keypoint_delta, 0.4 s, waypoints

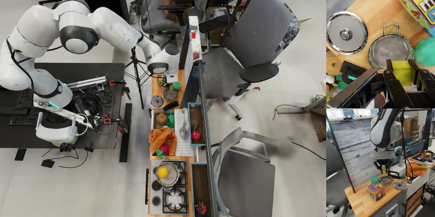R 43 986 595, -1 100 0, 63 1 78, 30. Camera 1096, 0 92 40, 100 0 0

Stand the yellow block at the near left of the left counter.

R446490652533501521496499475
